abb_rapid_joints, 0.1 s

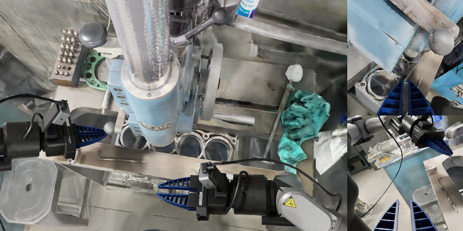R joints -26 -71 26 -138 49 -40 49, 206 22 154, -10 98 -20, 93 2 -38, 16. L joints 23 88 21 -118 -34 -50 -38, 328 210 112, 31 -84 -45, -77 -50 40, 5. Camera 164 -10 878, 31 5 -95, 16 -99 0
T_ROB_R: MoveAbsJ [-25.7,-70.8,26.0,-137.6,49.2,-39.6,48.9], vmax, fine, tool0;
T_ROB_R: g_MoveTo 15.9;
T_ROB_L: MoveAbsJ [22.9,87.9,21.0,-117.6,-33.9,-50.4,-38.0], vmax, fine, tool0;
T_ROB_L: g_MoveTo 4.9;

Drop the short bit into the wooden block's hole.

T_ROB_R: g_MoveTo 16.0;
T_ROB_L: MoveAbsJ [34.3,99.7,31.3,-105.4,-37.0,-47.9,-42.5], vmax, fine, tool0;
T_ROB_L: g_MoveTo 0.0;
